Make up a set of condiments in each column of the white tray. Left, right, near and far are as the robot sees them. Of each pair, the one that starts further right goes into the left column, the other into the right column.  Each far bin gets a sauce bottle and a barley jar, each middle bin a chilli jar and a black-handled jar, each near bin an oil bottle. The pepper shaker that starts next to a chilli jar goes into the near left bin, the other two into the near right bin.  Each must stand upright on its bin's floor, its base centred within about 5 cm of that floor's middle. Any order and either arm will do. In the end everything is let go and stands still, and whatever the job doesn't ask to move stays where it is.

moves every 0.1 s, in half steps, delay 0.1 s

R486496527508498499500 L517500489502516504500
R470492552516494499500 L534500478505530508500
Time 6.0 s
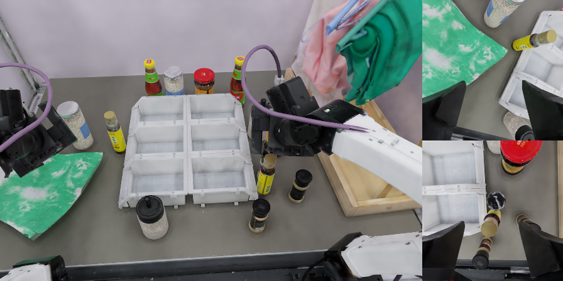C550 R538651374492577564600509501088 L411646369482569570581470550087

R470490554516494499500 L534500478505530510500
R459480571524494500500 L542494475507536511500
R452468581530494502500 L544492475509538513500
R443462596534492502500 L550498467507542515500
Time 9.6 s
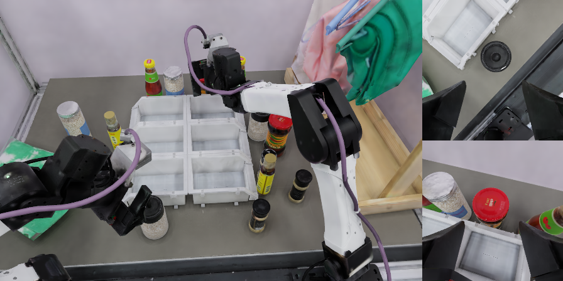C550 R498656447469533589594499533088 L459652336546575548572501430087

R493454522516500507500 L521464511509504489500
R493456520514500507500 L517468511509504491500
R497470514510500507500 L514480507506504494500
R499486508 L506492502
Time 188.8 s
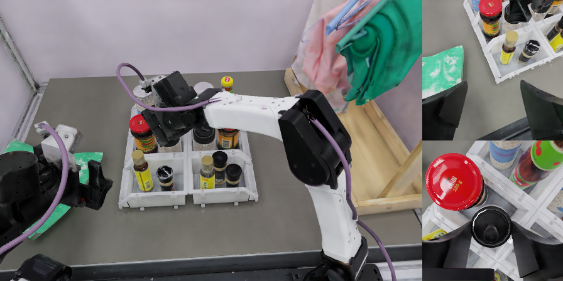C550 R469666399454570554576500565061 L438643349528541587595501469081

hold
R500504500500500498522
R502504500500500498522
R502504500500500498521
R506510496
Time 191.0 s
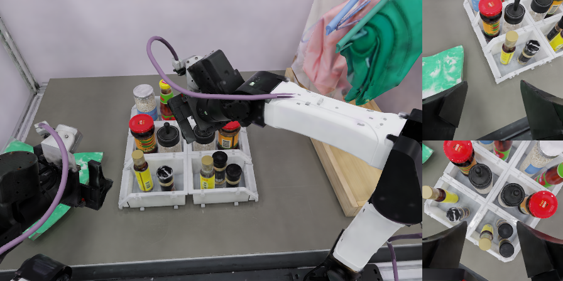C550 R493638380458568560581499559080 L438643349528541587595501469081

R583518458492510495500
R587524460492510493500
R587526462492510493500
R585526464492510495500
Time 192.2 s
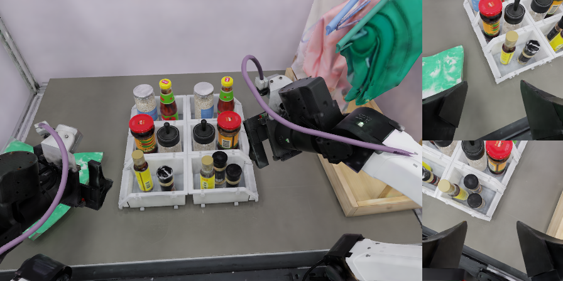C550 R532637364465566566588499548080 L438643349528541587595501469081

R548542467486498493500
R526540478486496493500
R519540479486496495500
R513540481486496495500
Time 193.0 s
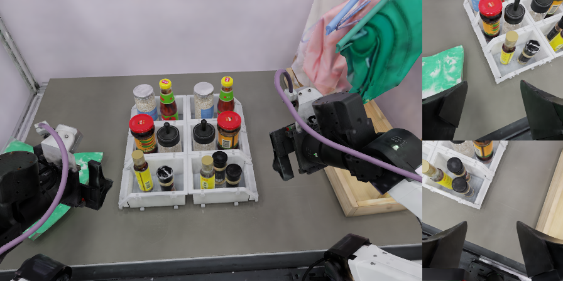C550 R543639358468566568590498545080 L438643349528541587595501469081

R511534485486496497500
R509532485486496497500
R503532486486496497500
R499530490486496497500
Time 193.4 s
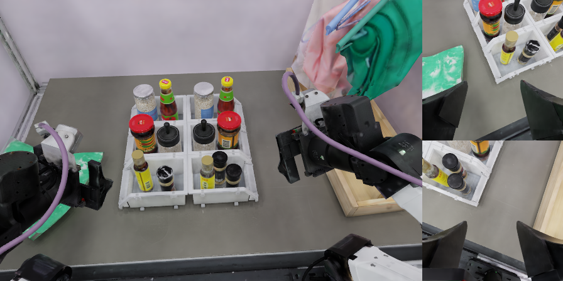C550 R546640357469566568590498543080 L438643349528541587595501469081

R493530491488494497500
R492528493488496497500
R492528493488496497500
R492526493488496497500
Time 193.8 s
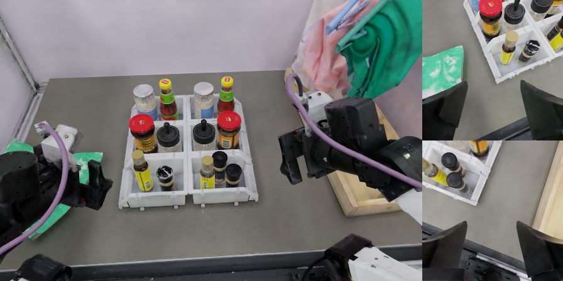C550 R547640357469566569590498543080 L438643349528541587595501469081

R492526495488496497500
R494520496490498497500
R496510498
hold
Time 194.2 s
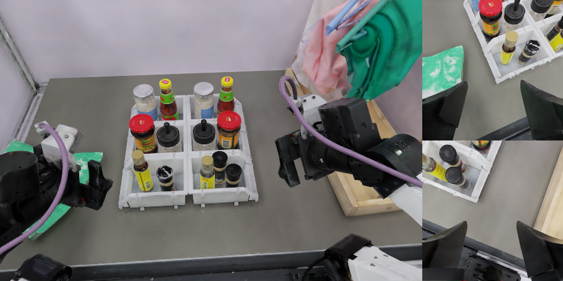C550 R546643356469570565590499545080 L438643349528541587595501469081

hold
hold
hold
hold
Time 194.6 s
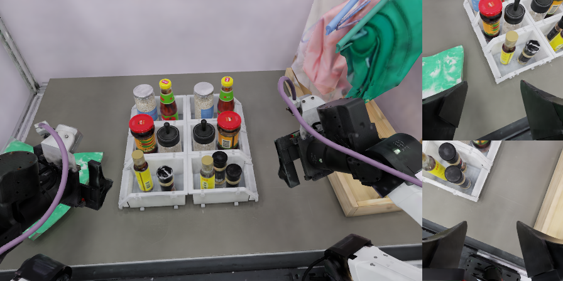C550 R546644356469570564589499545080 L438643349528541587595501469081

hold
hold
hold
hold
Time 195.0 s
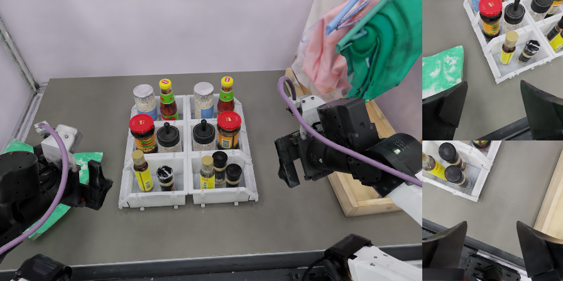C550 R546644356469570564589499545080 L438643349528541587595501469081

hold
hold
hold
hold
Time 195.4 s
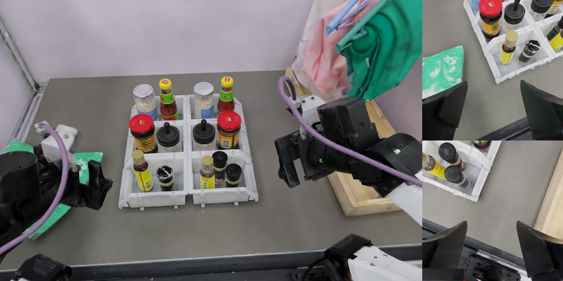C550 R546644356469570564589499545080 L438643349528541587595501469081

done
